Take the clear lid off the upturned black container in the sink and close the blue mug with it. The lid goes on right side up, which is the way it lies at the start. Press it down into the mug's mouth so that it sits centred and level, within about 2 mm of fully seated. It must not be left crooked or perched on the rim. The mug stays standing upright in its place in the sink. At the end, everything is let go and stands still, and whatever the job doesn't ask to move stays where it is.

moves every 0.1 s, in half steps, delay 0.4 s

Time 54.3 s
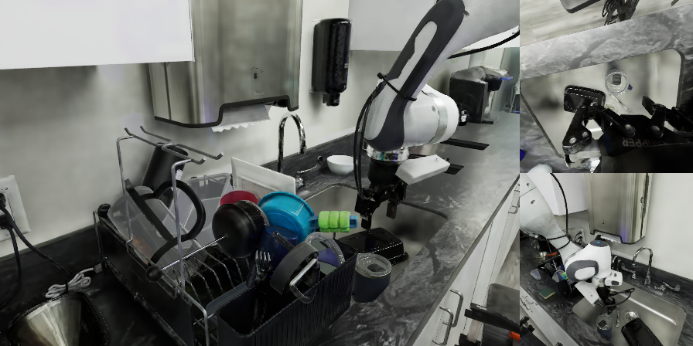C521 R571602431500600501417500444084e602455354

R500504502
R500504502
R500504502
R500504502
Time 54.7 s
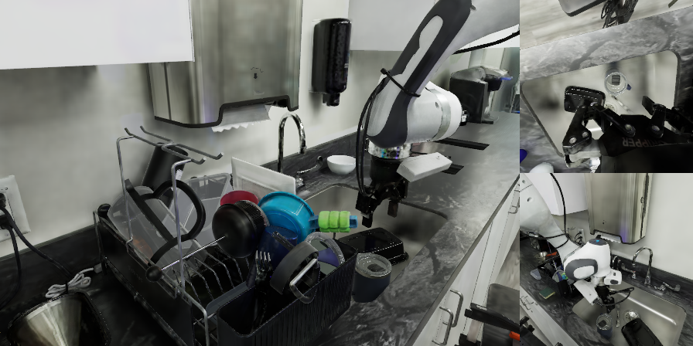C521 R572601431500600500417500445084e603454353

R500504502
R500504502
R500504502
R500504502
R500504502
R500502502
R498502504
R498500504
R498500504
R498500504
R498500504
R498500504
R498500504
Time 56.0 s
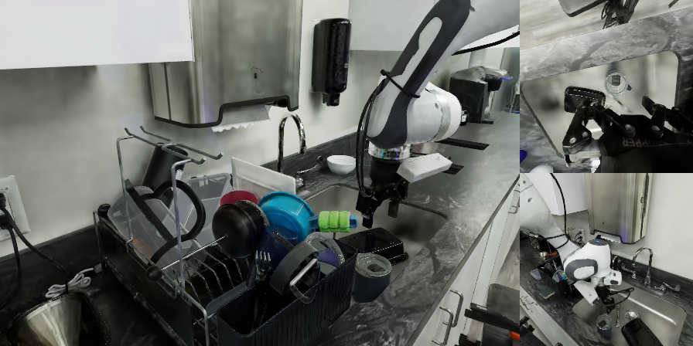C521 R572601431500600500417500445084e603454353

done
